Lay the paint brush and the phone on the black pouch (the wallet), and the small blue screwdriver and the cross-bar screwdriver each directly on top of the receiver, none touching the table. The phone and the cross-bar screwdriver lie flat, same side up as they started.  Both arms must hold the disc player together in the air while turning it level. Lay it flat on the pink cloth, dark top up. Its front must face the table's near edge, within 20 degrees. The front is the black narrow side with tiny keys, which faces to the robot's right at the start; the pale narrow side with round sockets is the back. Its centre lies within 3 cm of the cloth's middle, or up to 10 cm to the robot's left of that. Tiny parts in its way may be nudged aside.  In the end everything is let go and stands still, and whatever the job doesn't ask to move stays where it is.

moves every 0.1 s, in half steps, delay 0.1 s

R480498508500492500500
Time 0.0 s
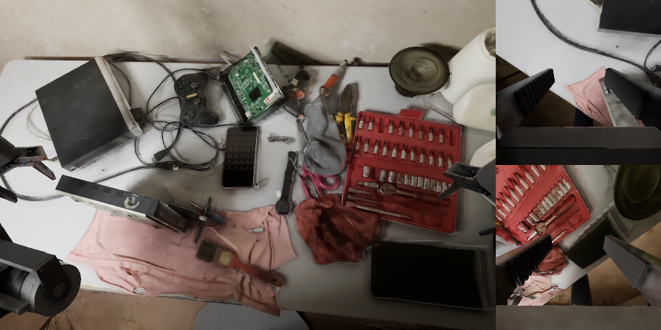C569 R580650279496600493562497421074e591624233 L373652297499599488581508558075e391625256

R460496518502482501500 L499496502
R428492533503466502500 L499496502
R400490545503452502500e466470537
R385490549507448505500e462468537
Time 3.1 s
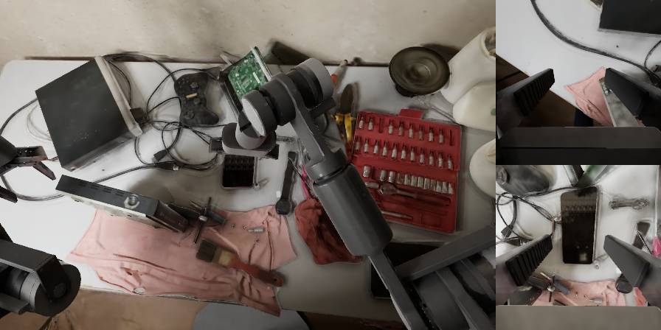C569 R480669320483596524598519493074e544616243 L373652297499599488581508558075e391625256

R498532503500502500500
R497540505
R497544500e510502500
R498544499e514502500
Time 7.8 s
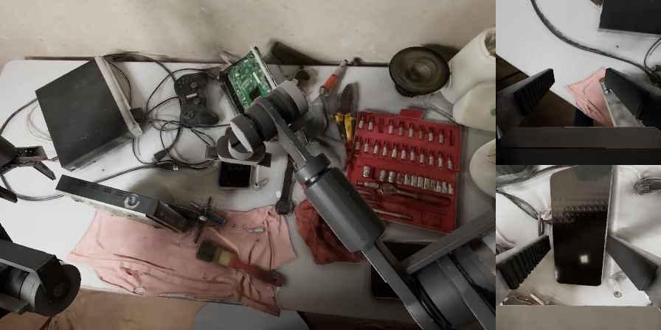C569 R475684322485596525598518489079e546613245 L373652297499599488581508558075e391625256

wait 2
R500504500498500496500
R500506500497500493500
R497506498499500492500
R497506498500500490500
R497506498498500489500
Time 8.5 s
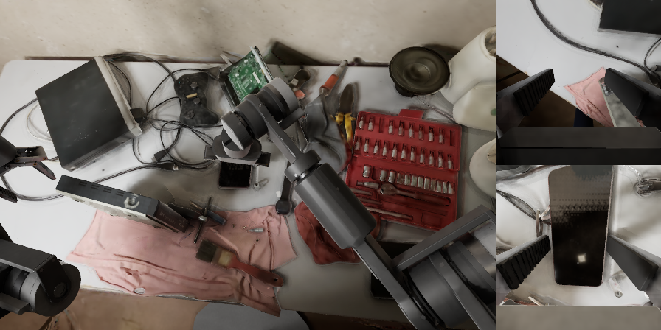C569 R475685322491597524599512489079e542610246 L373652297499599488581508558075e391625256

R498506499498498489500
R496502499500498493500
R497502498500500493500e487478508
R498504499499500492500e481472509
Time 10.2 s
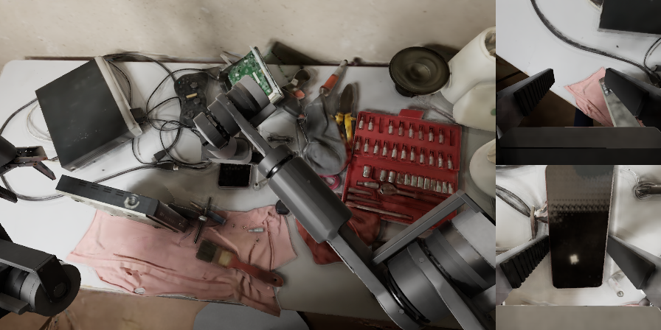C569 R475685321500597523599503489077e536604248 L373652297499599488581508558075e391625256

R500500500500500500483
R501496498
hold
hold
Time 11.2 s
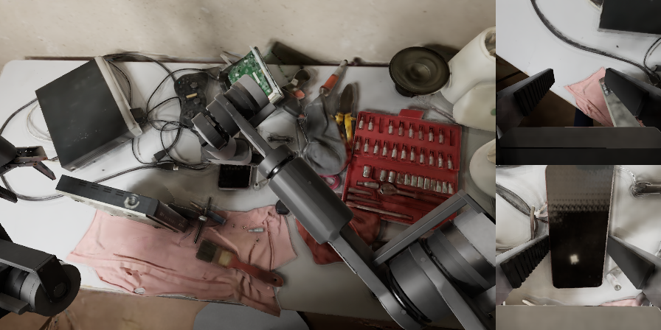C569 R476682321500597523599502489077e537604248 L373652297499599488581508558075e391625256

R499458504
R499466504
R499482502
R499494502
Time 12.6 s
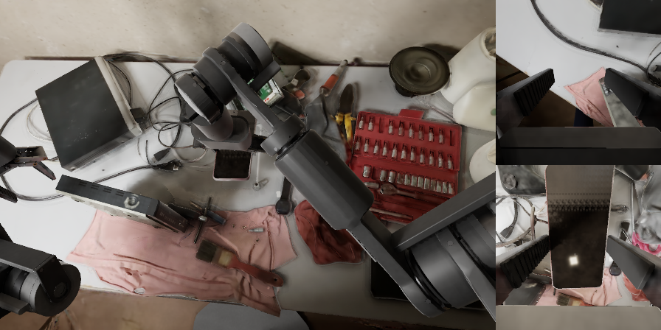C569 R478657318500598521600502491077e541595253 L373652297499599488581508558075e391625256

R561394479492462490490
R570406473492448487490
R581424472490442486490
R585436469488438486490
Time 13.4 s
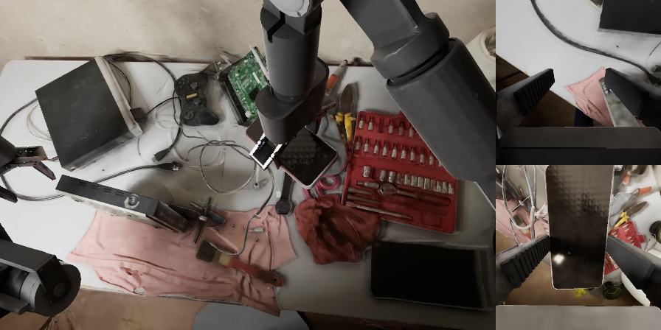C569 R509625303506600503570494571077e563577260 L373652297499599488581508558075e391625256

R588484462482432495490
R588490459481432496490
R589496457481430499490
R588502459480432501490
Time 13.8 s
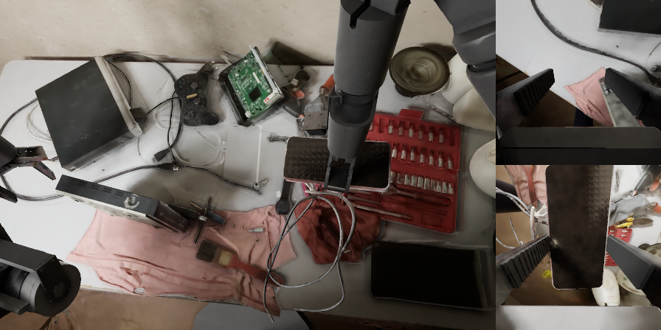C569 R526622293510599493521505598077e577574259 L373652297499599488581508558075e391625256

R587510456479432502490
R585514455479432505490
R585522455478434507490
R585528452477434508490e561524472
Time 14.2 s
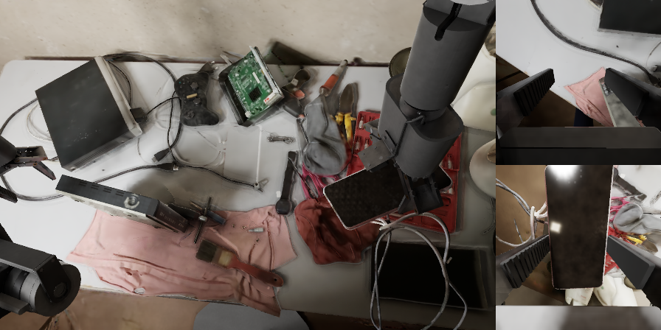C569 R544624283513598483466520592077e592575255 L373652297499599488581508558075e391625256

R583534451477434508490e562530468
R581542452478436511490
R582552450478440514490
R581560447478442514490
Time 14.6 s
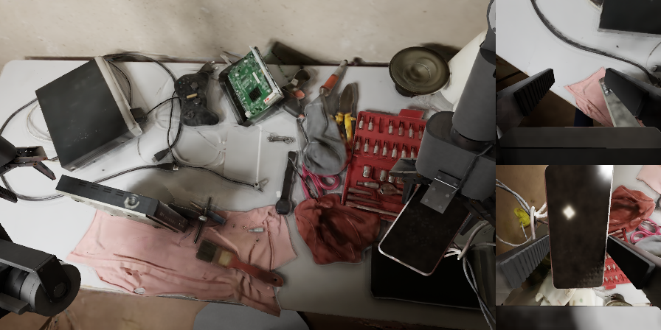C569 R561631273516595474423528557077e605580248 L373652297499599488581508558075e391625256

R578574448481446513490
R572586450484450513490
R566602451490468508490
R559614454495486504490
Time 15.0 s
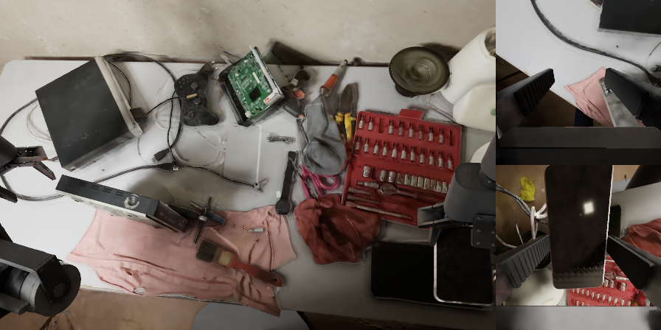C569 R575648263517594469404524517077e618586238 L373652297499599488581508558075e391625256

R544614462496494502490
R531612470
R517580480e505542472
R508550486e499530484
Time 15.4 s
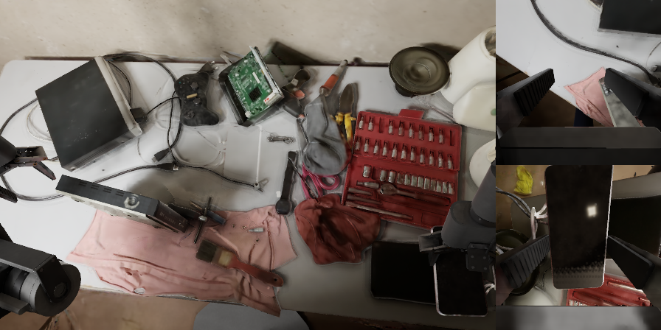C569 R584673256518593468403523512077e625594227 L373652297499599488581508558075e391625256

R499524494
R501506496
hold
hold
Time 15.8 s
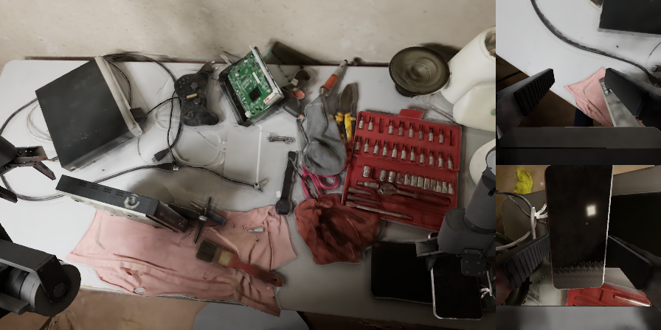C569 R584675256517593468403522513077e625597226 L373652297499599488581508558075e391625256

hold
hold
R500504500500500500508
R500508500
R501508498
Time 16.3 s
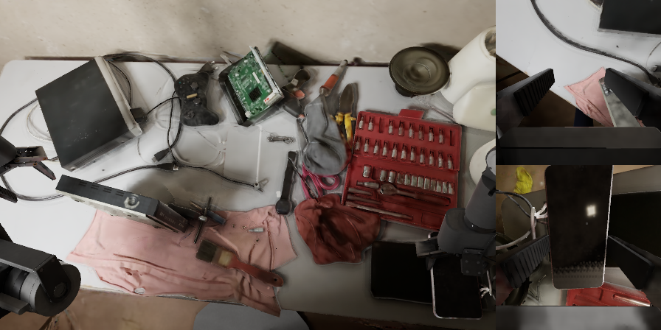C569 R584676256517593468403522513077e625597226 L373652297499599488581508558075e391625256

R501508498
R500508500
R500508500
R501506498
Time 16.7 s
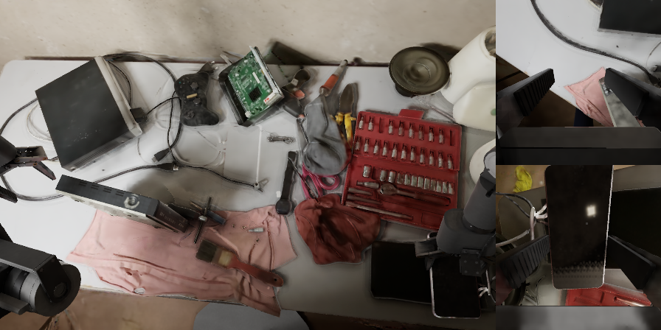C569 R584677256517593468403522513077e625598226 L373652297499599488581508558075e391625256

hold
R503502500
R504502498500500497500
R504502498
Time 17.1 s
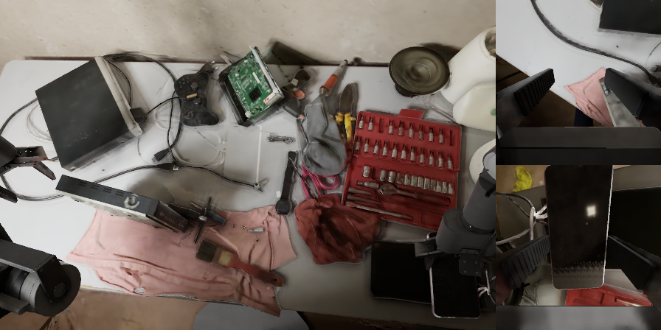C569 R584678256518593468403522512078e625598226 L373652297499599488581508558075e391625256

R503502500500500497500
R506502499
R506502499501500496500
R507500497499500494500
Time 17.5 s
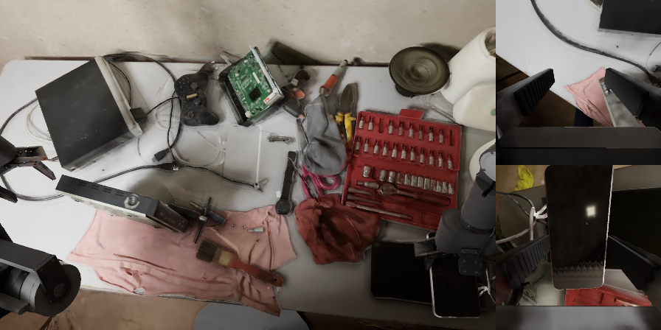C569 R584678256519593468403523511078e625598226 L373652297499599488581508558075e391625256

R507500497499502494500
R507502497
R504502498
R504502498
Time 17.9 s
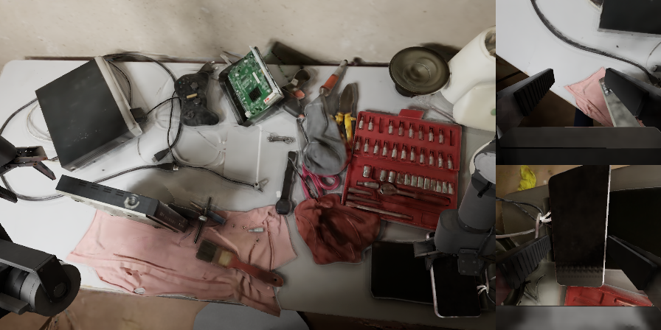C569 R584677256521593468404525510078e624598227 L373652297499599488581508558075e391625256

R504502498
R504502498
R504502498
R504502498
R504502498
R504502498
R504502498
R504502498
R504504498
R504504498
R502502497
R500502497
R498502499
R498502499
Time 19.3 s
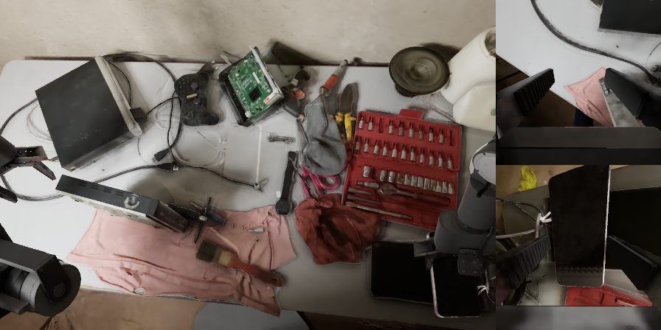C569 R584677256521592468404526511078e624598227 L373652297499599488581508558075e391625256

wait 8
R501502498
R495482504
R488464511
R461438521504506498500
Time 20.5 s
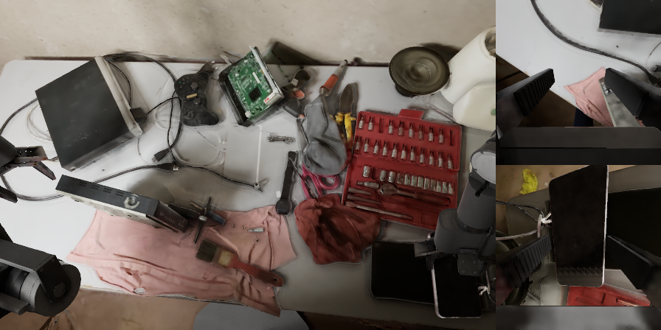C569 R584676256522592467405527512076e623598228 L373652297499599488581508558075e391625256

R436418526508512499514
R415426523514524500500
R403442520520536499500
R396458512522540501484
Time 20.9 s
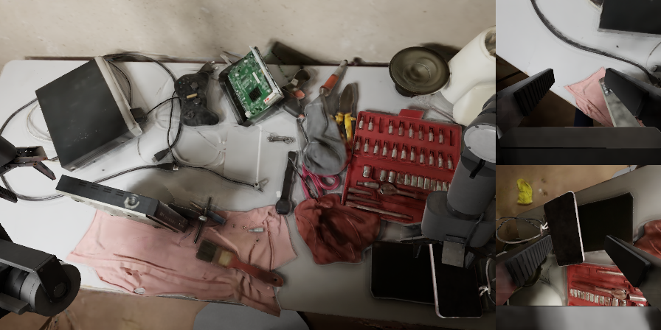C569 R571661260519594471409528530075e616595236 L373652297499599488581508558075e391625256

R392468507520544502484
R390478503518544503489
R388484502517544504500
R387490501515546506500
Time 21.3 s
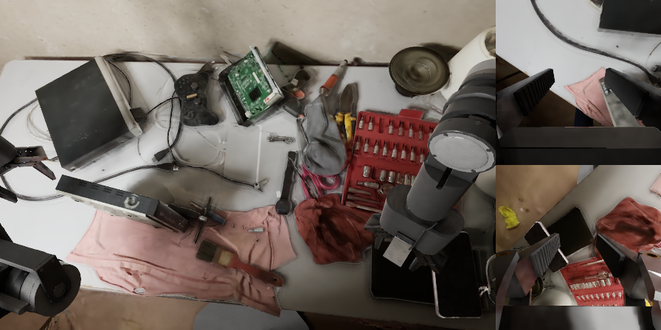C569 R545654262509598482429519568057e603599243 L373652297499599488581508558075e391625256

R388496499514546505500
R386500498513544506500
R385502497511546508500
R385504497510546507500
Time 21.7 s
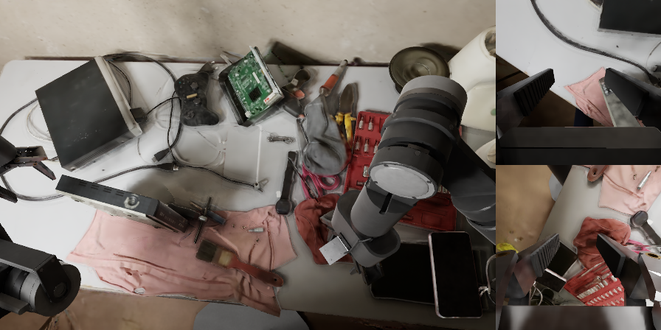C569 R525654262501599489456510589057e590605246 L373652297499599488581508558075e391625256

R385508497507544507500
R384512494506546509500
R384514494505546511500
R387520494502544511500
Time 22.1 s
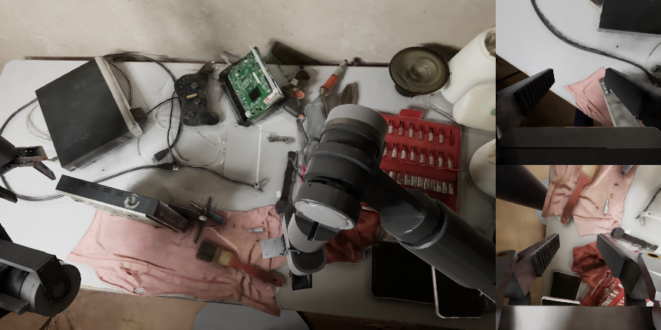C569 R501656263493600497492502600057e574611247 L373652297499599488581508558075e391625256

R389524495502546511500e428526488
R399530495502544511500e441526483
R413534495502540511500
R444532492501524508500
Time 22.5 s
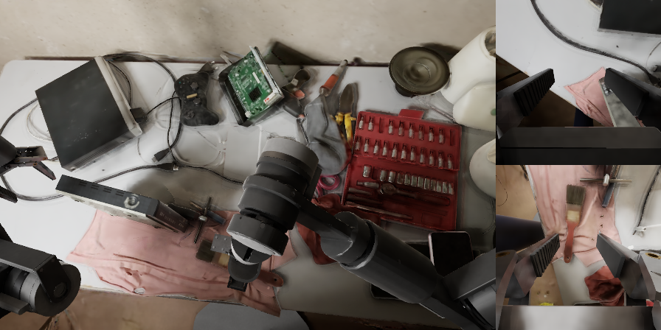C569 R477662264484599505532500595057e560618243 L373652297499599488581508558075e391625256

R470528491503508507500
R488516496
R500506497
hold
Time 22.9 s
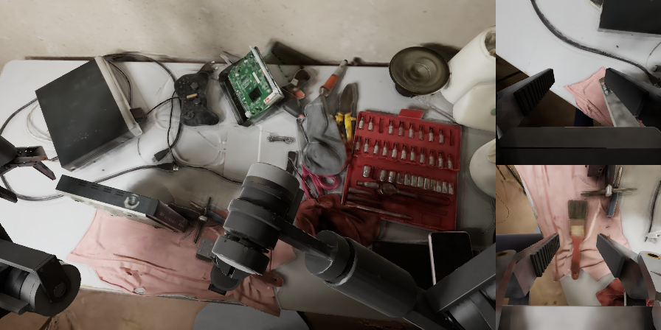C569 R473666263482598506535501594057e557622240 L373652297499599488581508558075e391625256

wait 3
R497516500
R494532501500502500500
R494552498
R491562499498502499500
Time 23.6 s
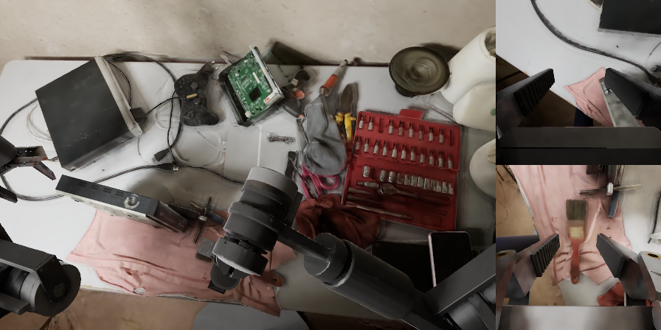C569 R472672263481598507537500593057e557624238 L373652297499599488581508558075e391625256

R494554498
R494542498
R496528499500500500463e507500500
R498518499500500500463e509496504
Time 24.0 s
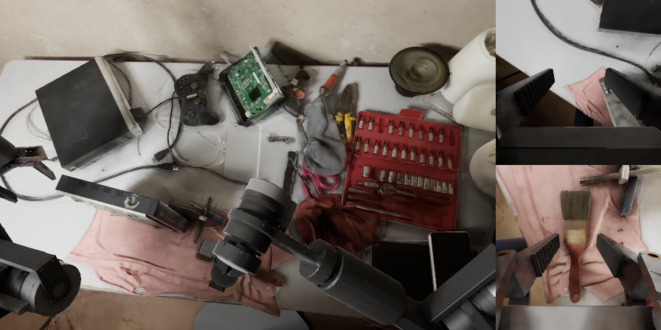C569 R470681263482598507537500593047e558626236 L373652297499599488581508558075e391625256

R503508502500500500473
R502502501500500500483
R500500500500500500483
R500500500498500499483
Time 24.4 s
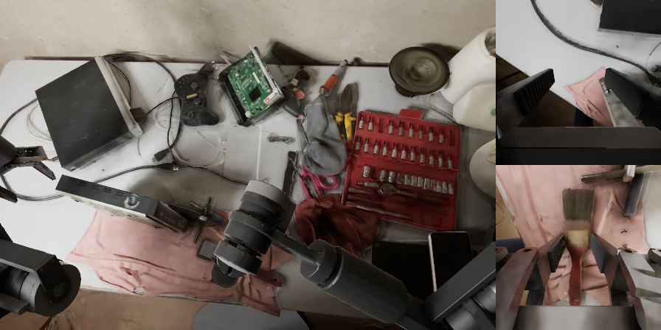C569 R470682264481598507537501593038e559626236 L373652297499599488581508558075e391625256

R501494498
R500486500
R499468502
R499454502
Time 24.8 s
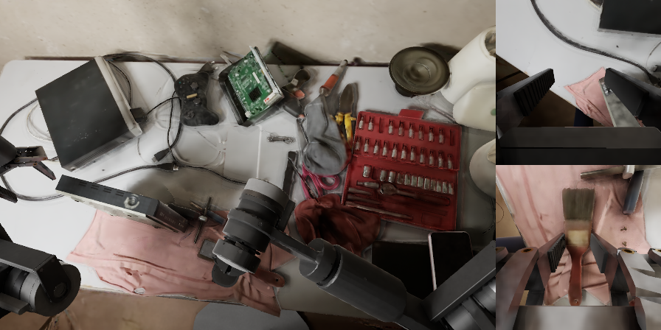C569 R471680263483598506537501593038e558625237 L373652297499599488581508558075e391625256

R498460503e501476520
R498468503e503478520
R500484503
R499496502
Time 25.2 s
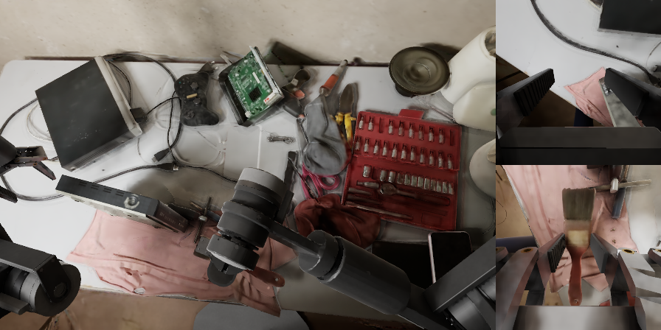C569 R471673264482598506537501593038e558621240 L373652297499599488581508558075e391625256

hold
hold
R507482500503490500490
R513464502506480499490
R536444508510458497490
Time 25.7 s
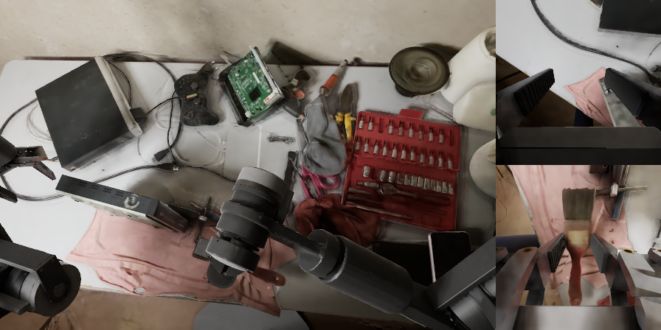C569 R471670263482598506532500595038e559619242 L373652297499599488581508558075e391625256

R557432509511438495490
R574438513512434494490
R581448513515432493490
R586458509513432492490
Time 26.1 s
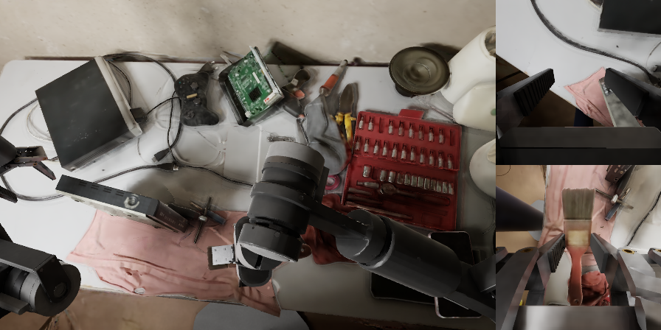C569 R483657264482598505484492598038e569609248 L373652297499599488581508558075e391625256

R590468507510432490490e584440515
R595476504505432489490e582440509
R599480501502432487490
R601488495498434489490
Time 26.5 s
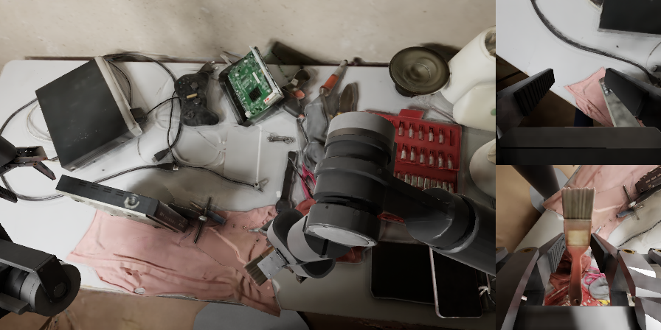C569 R504650263488599500429491569038e587597250 L373652297499599488581508558075e391625256

R602494491495436489490
R608502486491440489490
R609508481488442489490
R613520475488458489490
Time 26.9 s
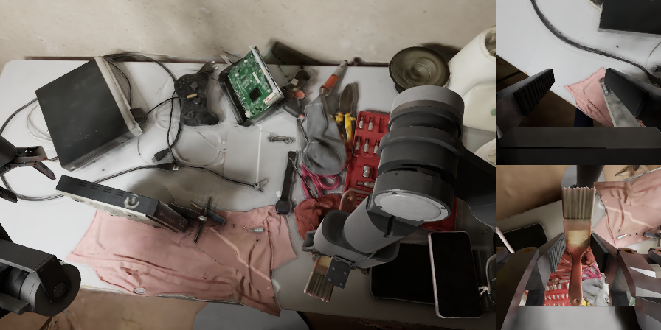C569 R526650259498600490403501526038e601592247 L373652297499599488581508558075e391625256

R618528468485474490490
R616544460485488490490
R613556455486498488490
R597574453492500494490
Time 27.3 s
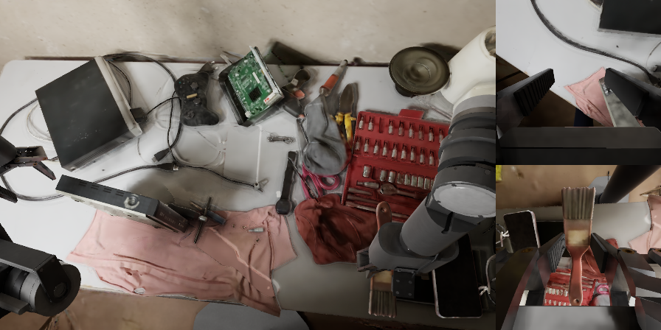C569 R547657252506598482401509513038e614591239 L373652297499599488581508558075e391625256

R583588456e581510420
R555568468e552502446
R527542482
R507526493
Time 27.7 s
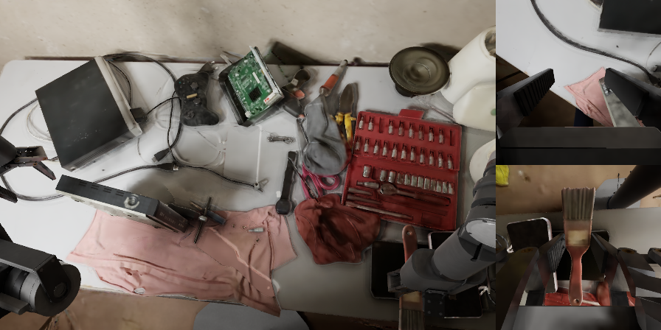C569 R560672245507598480401510513038e626593227 L373652297499599488581508558075e391625256

R502516497
R501506498500500503515e507486500
R501502498502500501515e509480501
R506500502501500498513
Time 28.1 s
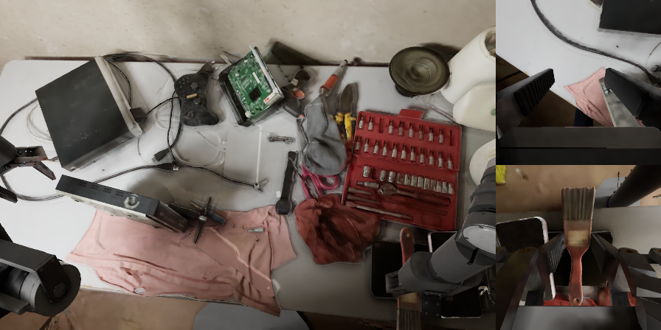C569 R561675245507598480401510513048e627593226 L373652297499599488581508558075e391625256

hold
hold
hold
hold
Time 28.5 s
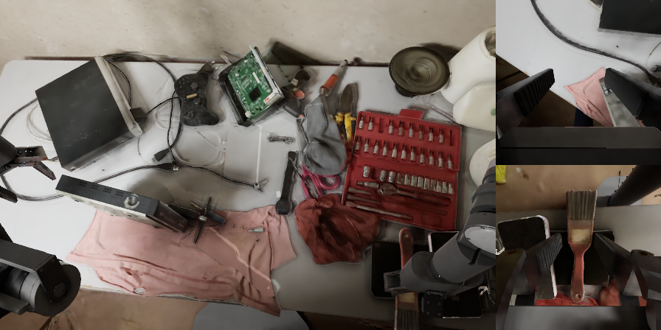C569 R561675245507598480401510513050e628591226 L373652297499599488581508558075e391625256

hold
R499486502 L514474525500494500460
R497472505 L527450548499488502460
R495450514 L567446557497482500470
R495430518 L602454557496478499489
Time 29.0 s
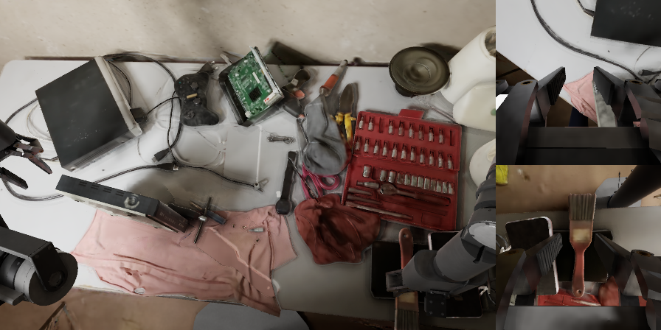C569 R561669245507598479401510512050e627588228 L380645305499599486574510566029e395617261

R493426520 L623468545496480499500
R493428520e494452523 L629478532494482501500e527456517
R496446517e497456518 L628490519494484501500
R500466514 L623496513495484504500
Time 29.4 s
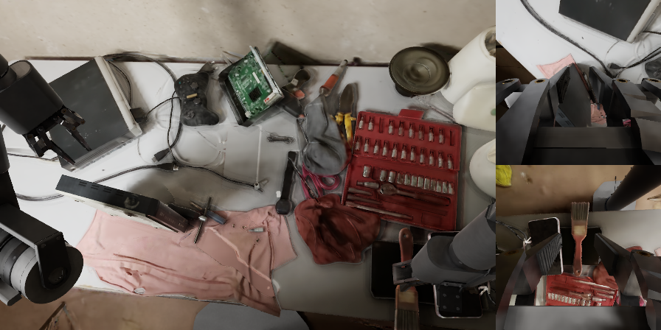C569 R560656249507598480401509512050e626582231 L404640312501598482563513577032e403607265

R498484506 L624506502498484506500
R499496502 L621510495504486508500
L616518484520492517500
Re503480502 L608522476533496526500
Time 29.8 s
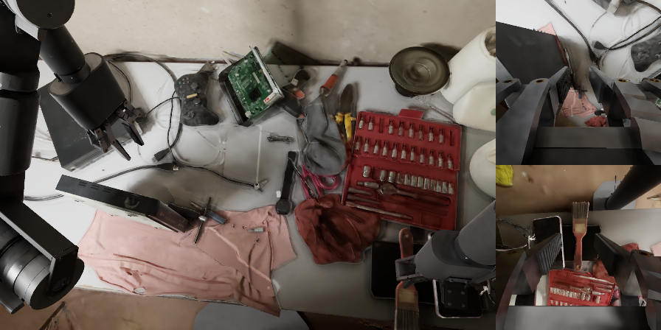C569 R560653249507598480401510512050e626579233 L434642313496599488549512586032e404604267

Re503476502 L608534458520502517500
L607540446508504506500e505490506
L593546434507502505500
L576552426508504506500
